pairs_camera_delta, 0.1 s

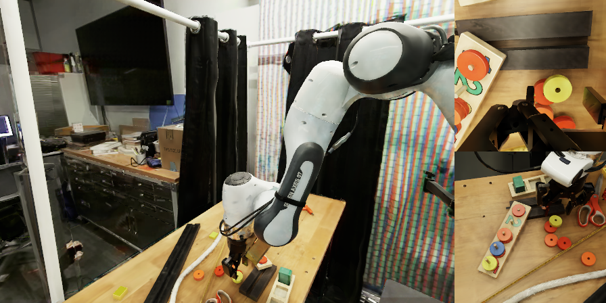R 41 381 712, 5 91 41, -63 34 -70, 53. Camera 597, -3 -97 -24

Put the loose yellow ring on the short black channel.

position x=-6 y=+15 z=+7 rotation rx=-0.4 ry=-0.7 rz=+1.2 grip=+1
